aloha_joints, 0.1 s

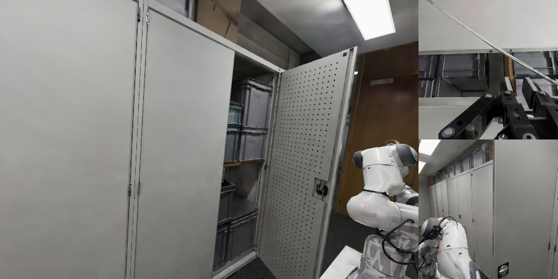R joints -62 42 -36 -106 62 51 -69, 189 -397 430, 74 67 -3, 5 -1 100, 19. Camera -48 903 835, 80 -59 -9, -58 -81 9
[-1.081, 0.735, -0.636, -1.857, 1.084, 0.886, -1.213, 0.22]

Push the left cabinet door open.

[-0.991, 0.567, -0.672, -2.110, 1.074, 0.957, -1.271, 0.10]
